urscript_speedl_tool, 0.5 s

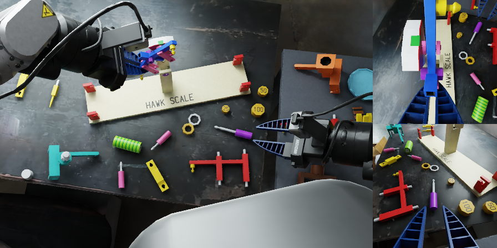R 169 836 223, -82 51 24, 28 1 96, 29. L -95 741 344, 59 80 13, 20 1 -98, 8. Camera 869, 0 96 29, 100 0 0

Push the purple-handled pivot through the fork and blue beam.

speedl(in_tool([-0.002, 0.001, 0.051, -0.01, 0.00, 0.00]), a=5) # right
rq_move(181) # right
speedl(in_tool([0.000, 0.000, 0.000, 0.00, 0.00, 0.00]), a=5) # left
rq_move(255) # left
